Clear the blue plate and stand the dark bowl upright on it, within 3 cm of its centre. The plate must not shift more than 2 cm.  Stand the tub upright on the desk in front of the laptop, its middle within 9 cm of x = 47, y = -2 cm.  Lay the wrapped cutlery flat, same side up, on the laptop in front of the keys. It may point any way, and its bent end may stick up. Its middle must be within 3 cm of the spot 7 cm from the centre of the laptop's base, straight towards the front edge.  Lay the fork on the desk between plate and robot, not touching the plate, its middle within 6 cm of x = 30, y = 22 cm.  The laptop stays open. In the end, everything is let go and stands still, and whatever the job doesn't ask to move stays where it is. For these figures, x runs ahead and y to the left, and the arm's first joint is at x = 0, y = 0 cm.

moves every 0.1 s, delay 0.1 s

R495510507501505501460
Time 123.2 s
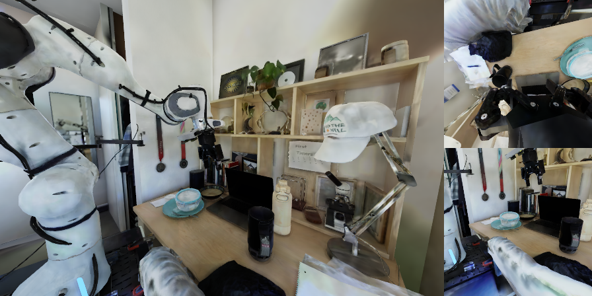C507 R492544395519598498439514578088e378458334

R490519513501510502460
R484530521502514503460
R482537527503517503460
R483536527503517503463
R483537526503518503472
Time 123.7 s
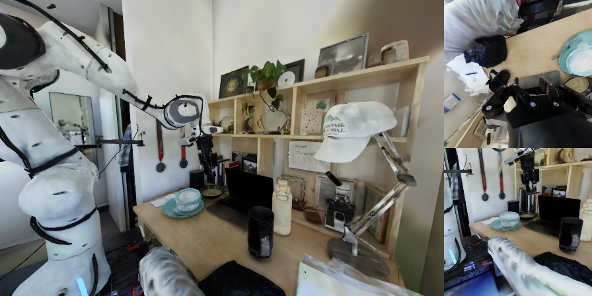C507 R487553401516599496451512586049e381457337

R482536527503519503482
R483534525504518503491
R483535526504518503500
R482536526504519503500
R483534525503518503500
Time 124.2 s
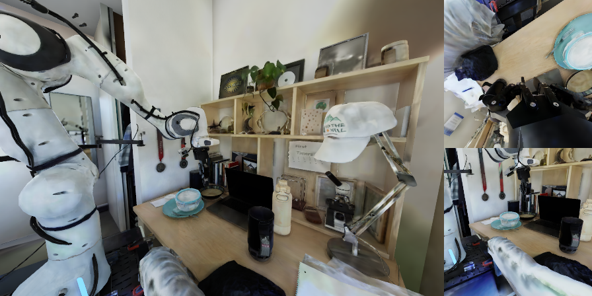C507 R481566410511599495470508595030e386456343

R482535526503519503500
R482536527504519504500
R483534525504518504500
R482535525503519504500
R482537526503519504500
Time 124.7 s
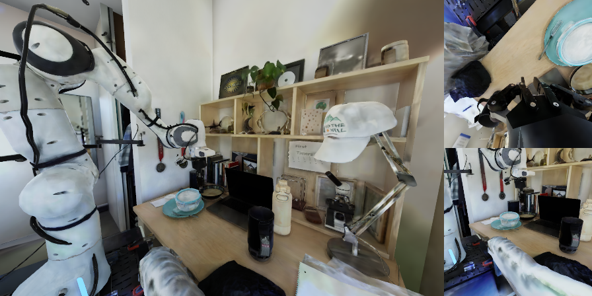C507 R475578418507600496491505600030e393456349

R482536526503518503500
R482538526503519503500
R482540525503519504500
R482538524503519504500
R484539522503515503500
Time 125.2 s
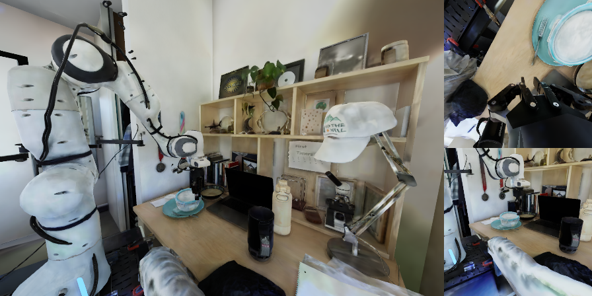C507 R468592427503600497513502599030e402457357

R487537520503512503500
R489533517502509502500
R493524512501507502500
R495519510501504501500
R498515510
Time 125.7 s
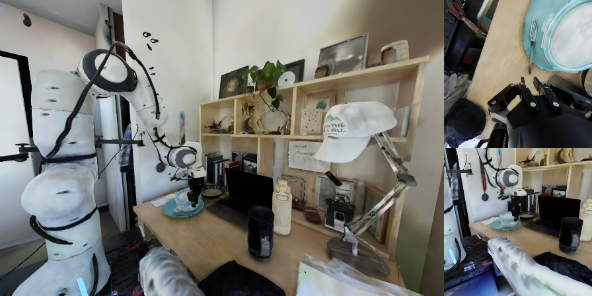C507 R464604432499600499523501597030e410460363

R499514509
R499513509
R500512508
R500511507
R501510507
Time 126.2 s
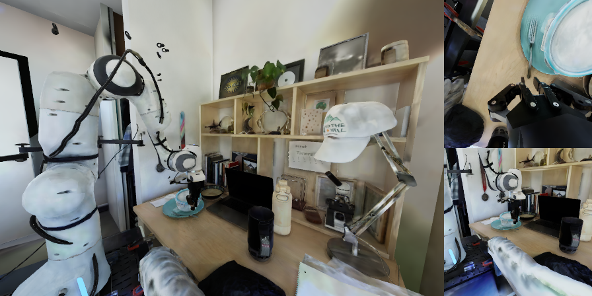C507 R463608433499600500524500597030e413461366

R501509507
R502508506
R502505505
R503503504
R503501503
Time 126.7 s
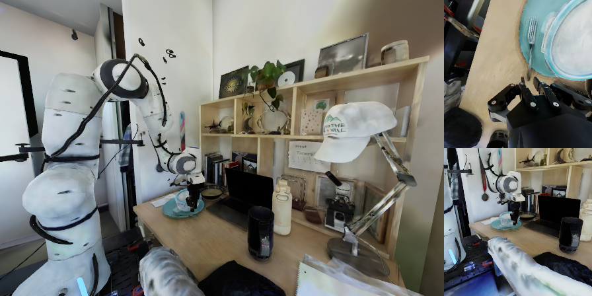C507 R462611434499600500524500597030e415462368

R503500503
R503500503
R503500503
R503500503
R502501502
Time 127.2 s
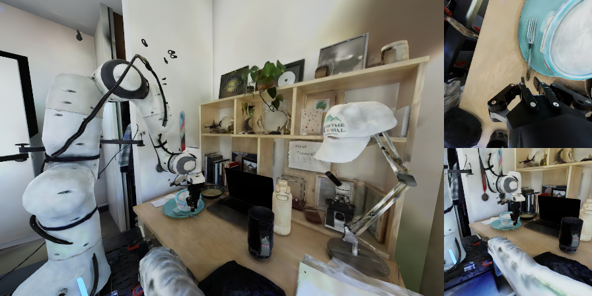C507 R462611435499600500524500597030e415463368

hold
hold
hold
hold
hold
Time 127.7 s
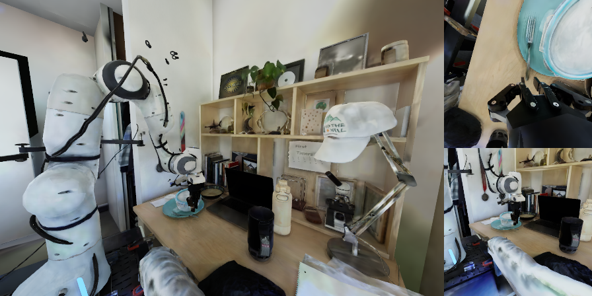C507 R463611435499600500525500597030e417463369

hold
R502510501
R504521502
R503528502
R502531502
R501528503
R501523503
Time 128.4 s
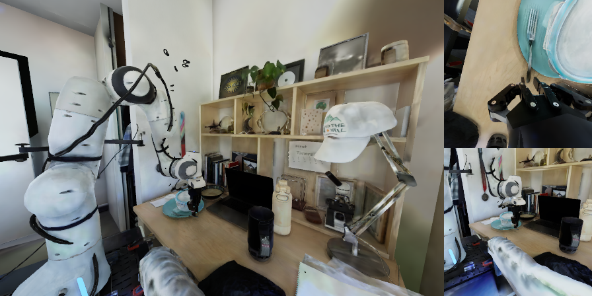C507 R464619435500600500524500597030e421466372

R501514503
R501507502
R501502501
hold
hold
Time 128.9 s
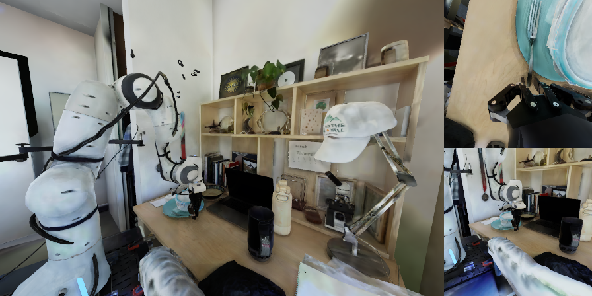C507 R464623436499600500524500597030e424469375

hold
R500500500500500500470
R500500500500500500470
R500500500500500500473
R500500500500500500482
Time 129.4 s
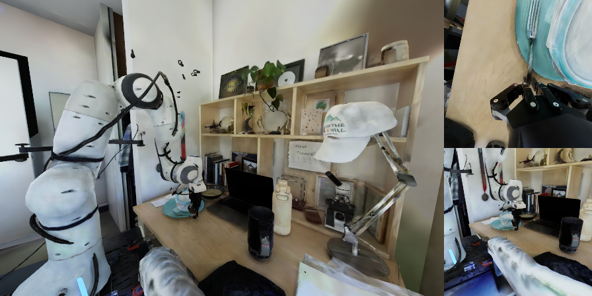C507 R464623436500600500524500597013e424468375

R500500500500500500487
R500500500500500500487
R500500500500500500487
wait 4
R499493499
R498486498
R497477498
R496468496
R494472495
R493478492
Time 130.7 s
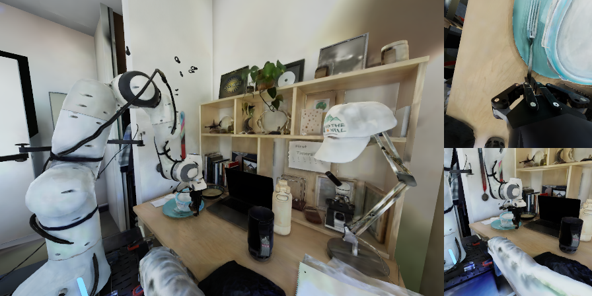C507 R465618438501600501525499597012e422467373

R492486490
R491492489498500502490
R491495489498500503490
R492495490498500503490
R494494492
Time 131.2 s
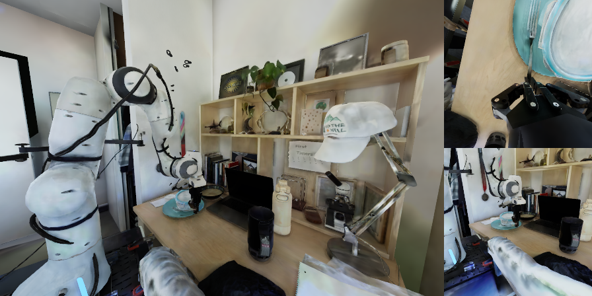C507 R464616437501600500525500597012e420465371

R497494494
R499496497
R499498498
R500501500
R500502501
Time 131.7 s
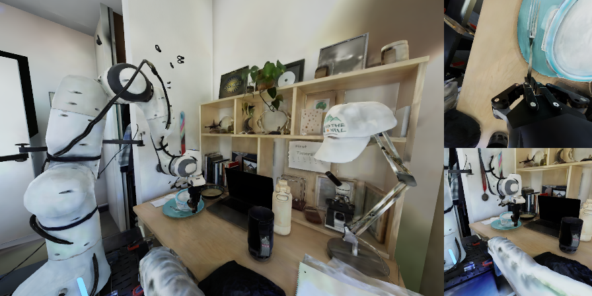C507 R463614435500600499525501597012e418464370

R501502502
R501502502
R501502502
R501502502
R501502502
R501502502
R501502502
R488502497501503500490
R476502492501507500490
R463501487501511500490
R455499484501514499490
R451495483502516498490
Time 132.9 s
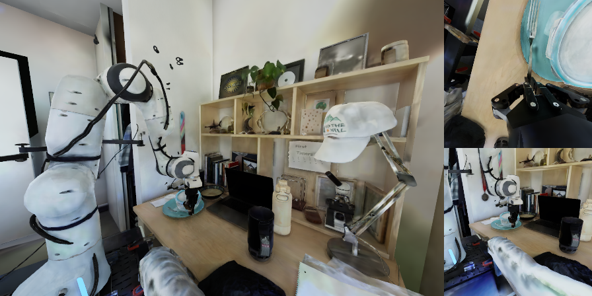C507 R455617432497600498531503595012e416463369

R463492486502513497490
R464491485502513497490
R463491484503514497490
R458492483503516498490
R466492486503513497490
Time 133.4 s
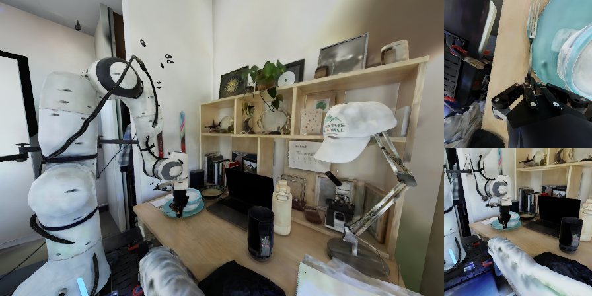C507 R440617427496600498545503589012e409461367

R469497486503512497490
R473501487503512497490
R474505488502512497490
R479505491502510497490
R486507495502507497490
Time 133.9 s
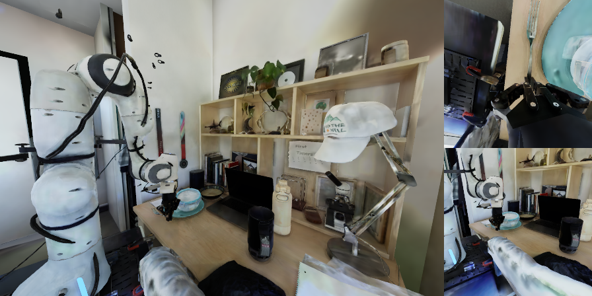C507 R429619422496600499556504583012e405459365

R492509499503504497490
R495510500503502497490
R496512501502502498490
R497512501
R497512502
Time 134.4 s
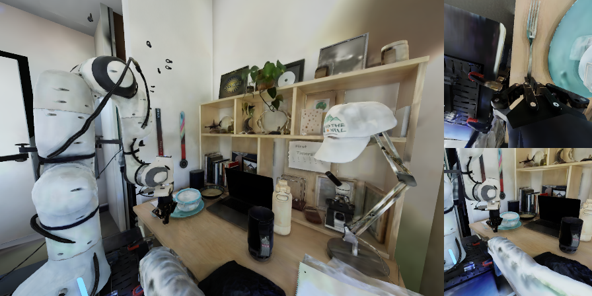C507 R427622421497600499558502581012e406460367

R497512504
R497511504
R497508505
R498505506
R499503507503501499490
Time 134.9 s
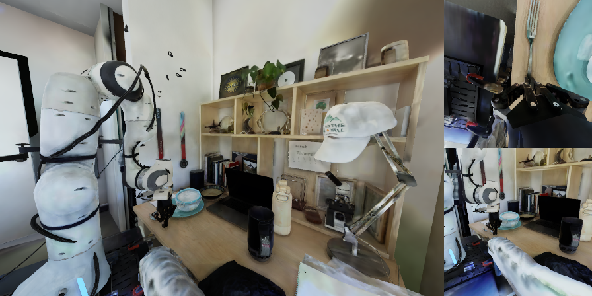C507 R427625420497600499558503581012e409462370

R499502507
R499502506
R499501505
R499501503
hold
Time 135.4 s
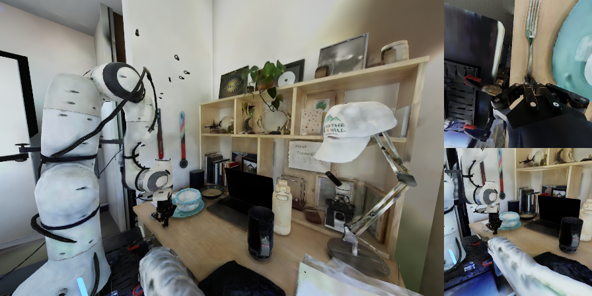C507 R427625421498600501559500581012e410462371

hold
hold
hold
R500500500500500500524
R500500500500500500524
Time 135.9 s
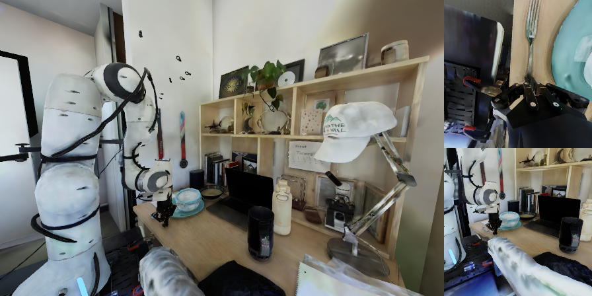C507 R426625421498600501559500581013e410462371

R500500500500500500523
R500500500500500500514
R500499500500500500506
hold
hold
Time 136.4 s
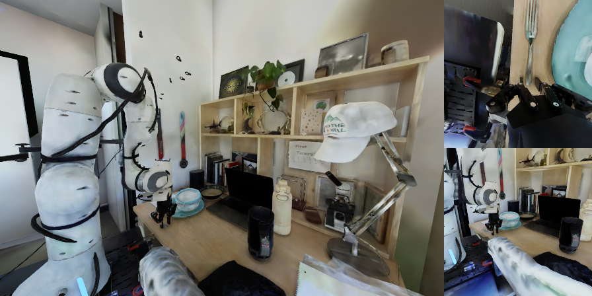C507 R426625421498600501559500581036e409462370

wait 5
R501487501501494500500
R501474501502489499500
R503458500503482498500
R505445495502477497500
R507440492502474496500
R508439492503473496500
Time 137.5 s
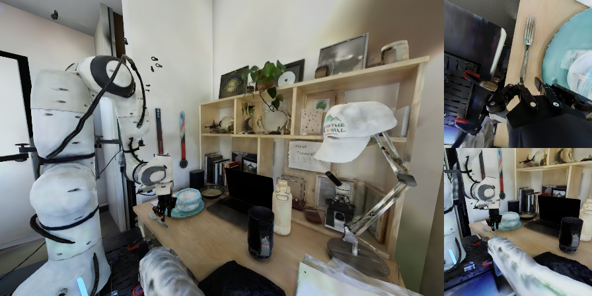C507 R427615426497600505543496590036e400459363

R510446496503473496500
R512454500503473497500
R517465507503473499500
R521473514503473500500
R526483522503473501500
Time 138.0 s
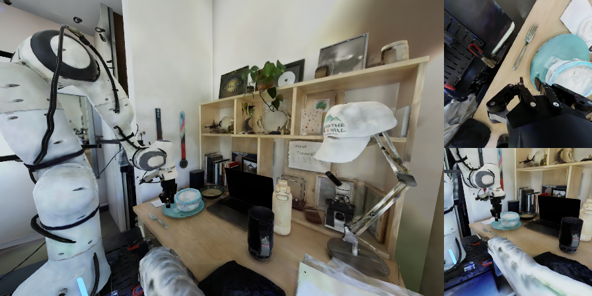C507 R434598429501599511511489599036e388456350

R530491527503473501500
R522498522501479502500
R523504523500480502500
R523507524500481502500
R523507524500482502500
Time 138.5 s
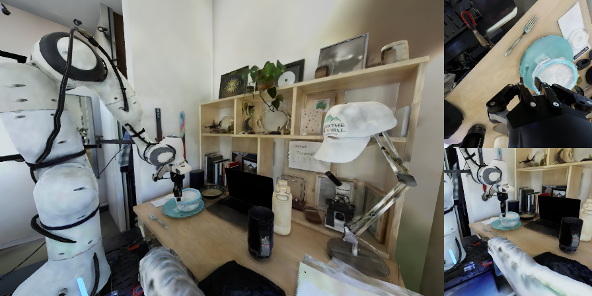C507 R444595437500599516485485598036e393456353

R518506518499486502500
R516506515499488502500
R513506513499489501500
R513505511499489501500
R512504509499490501500
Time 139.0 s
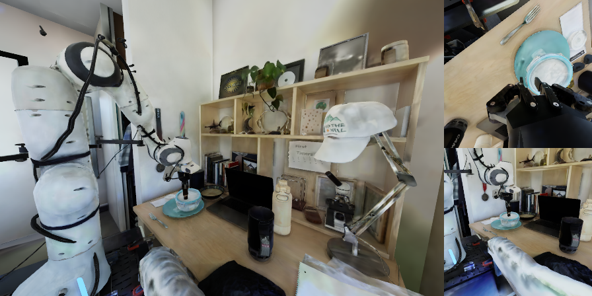C507 R450596444498599517472483595036e400457359

R511504507499491501500
R510504506499492501500
R509504505499492502500
R509504505499493502500
R508504504499493502500
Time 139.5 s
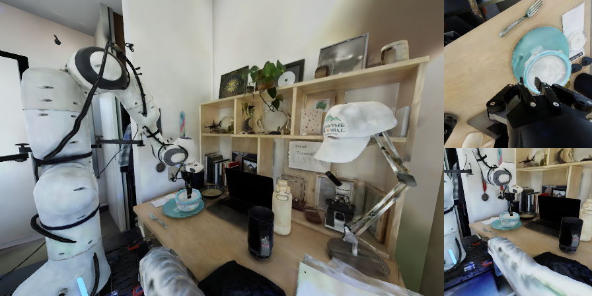C507 R453596447498598518465482592036e403458361

R506504502498495502500
R503503500498496502500
R502503498498497502500
R501502497498497502500
R501502496498497502500
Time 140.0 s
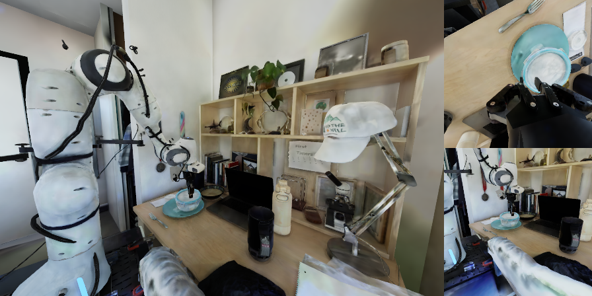C507 R454596448498598518463482591036e404459363

R501502496498497502500
R502502497498498502500
R502502498
R501501499
hold
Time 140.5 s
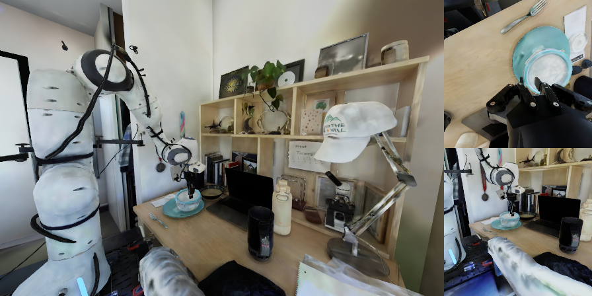C507 R455597448495599516461483591036e405459363

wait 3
R499510502
R499520503502500499500
R499526504
R500529506
R499526507
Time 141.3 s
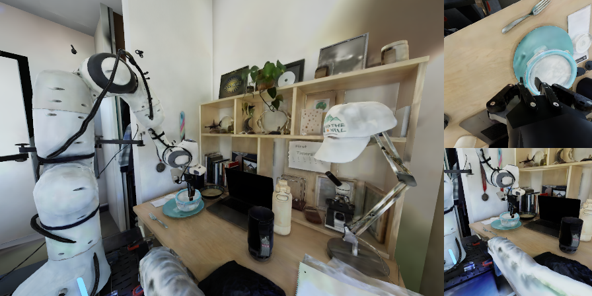C507 R455602447495599515460484590036e408460366

R498522508
R498514508503501499500
R499507508503501499500
R499502508503502499500
R500499508503502499500
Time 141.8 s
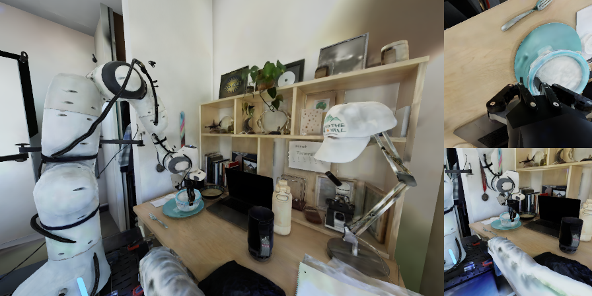C507 R454608447494599515460484590036e412462370

R499499507503502499500
R499500506503502499500
R499500505
R498501502
R498501500501500499464
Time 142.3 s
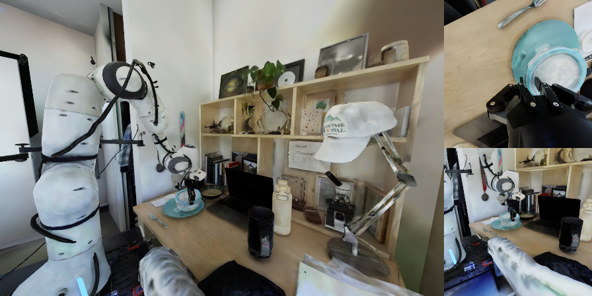C507 R455607449495598517461482590036e412462370

R498501499500500499464
R499501498500500500467
R499500497500500500477
R499501496499500500485
R499501496499500500487
